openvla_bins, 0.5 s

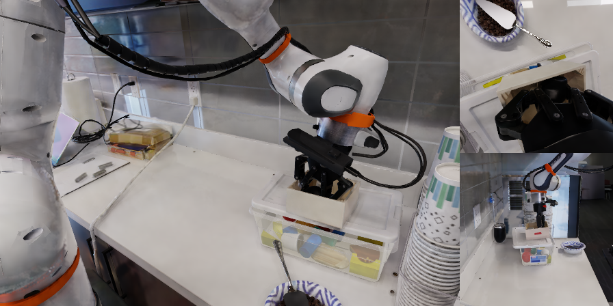R 190 112 704, -18 87 46, -65 -46 61, 44. Camera 552, -8 -91 -41

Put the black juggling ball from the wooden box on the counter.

127 106 118 128 128 129 12
